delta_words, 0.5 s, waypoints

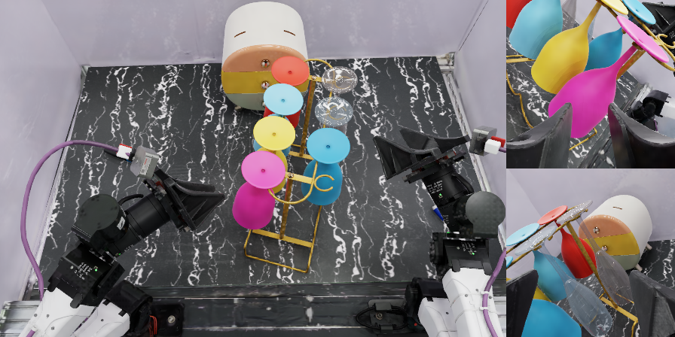R 246 635 439, -41 -31 86, 73 46 51, 91. L -93 654 337, 78 0 63, 54 -52 -67, 36. Camera 951, -3 86 51, 100 3 0

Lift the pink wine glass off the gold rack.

R up 69 near 11 cw 12 tipleft 27 open 1 L right 22 up 26 tipaway 28 cw 17
